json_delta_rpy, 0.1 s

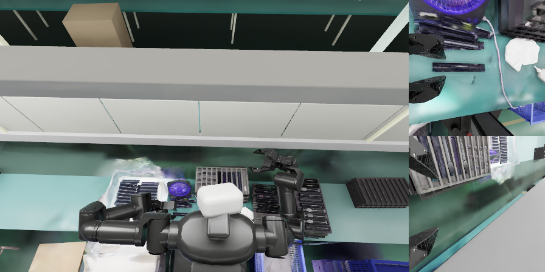R 454 -220 313, 40 68 -62, 91 -37 18, 92. L 179 248 39, -1 -46 -89, -100 1 0, 32. Camera -89 41 1417, 54 2 -84, 3 -100 0

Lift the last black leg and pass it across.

{"right": {"position": {"x": -10.4, "y": 17.0, "z": -7.9}, "rotation": {"roll": -2.6, "pitch": 1.4, "yaw": 4.7}}, "left": {"grip": 0.36}}
